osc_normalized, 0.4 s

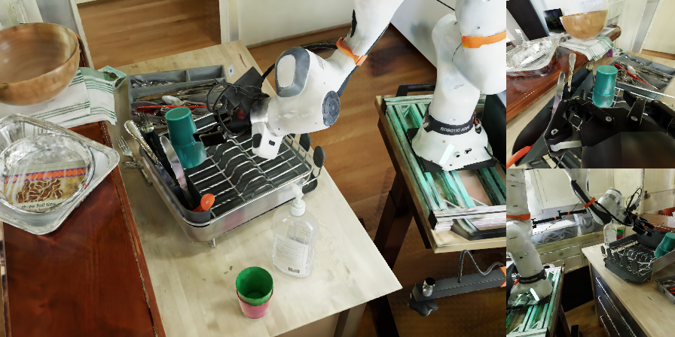R 662 79 197, 75 -44 -49, -56 -81 -14, 85. Camera 644 981 1035, -7 -67 -74, -99 11 0

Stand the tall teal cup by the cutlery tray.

[0.009, -0.132, -0.075, -0.091, -0.133, -0.011, -1.00]
